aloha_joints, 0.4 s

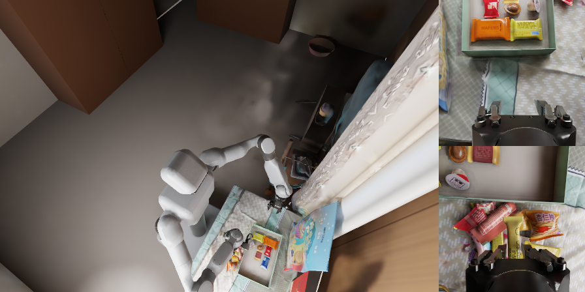R joints -1 59 -72 102 140 -18 76, 322 -76 96, 2 -10 -99, 16 -98 10, 25. L joints -33 -42 108 -81 -43 12 39, 461 301 130, 0 -20 -98, -100 -8 2, 56. Camera 367 -347 1858, -25 47 -84, 88 47 0
[-0.573, -0.725, 1.889, -1.408, -0.752, 0.211, 0.686, 0.64, -0.023, 1.038, -1.259, 1.786, 2.444, -0.316, 1.318, 0.28]

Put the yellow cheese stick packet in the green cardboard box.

[-0.573, -0.725, 1.889, -1.408, -0.752, 0.211, 0.686, 0.64, 0.033, 1.056, -1.223, 1.696, 2.504, -0.419, 1.313, 0.26]
